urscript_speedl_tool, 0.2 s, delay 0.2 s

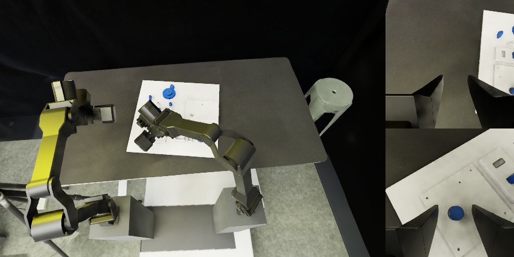R -174 814 417, -43 84 34, 61 0 79, 43. L -359 683 419, -5 82 56, 100 0 8, 32. Camera 865, 0 88 47, 100 0 0

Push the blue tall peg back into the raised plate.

speedl(in_tool([-0.007, 0.000, 0.011, 0.00, 0.00, 0.00]), a=5) # right
rq_move(124) # right
speedl(in_tool([0.000, 0.000, 0.000, 0.00, 0.00, 0.00]), a=5) # left
rq_move(161) # left
